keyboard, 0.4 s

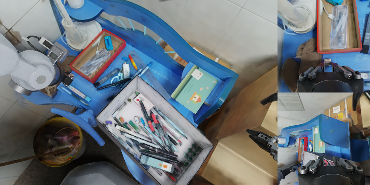R 290 525 65, -45 68 58, 55 72 -42, 26. L -261 741 315, -1 94 34, 81 21 -55, 19. Camera 780, 1 95 32, 100 -1 0

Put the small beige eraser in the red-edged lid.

L> d1 r29 w2 x13
